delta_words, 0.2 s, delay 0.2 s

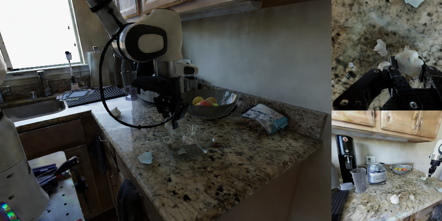R 4 280 583, 0 100 2, -72 -1 70, 32. Camera 386, -2 37 93, 100 5 0

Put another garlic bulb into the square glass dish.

R right 8 down 11 away 2 tipnear 1 ccw 2 close 32
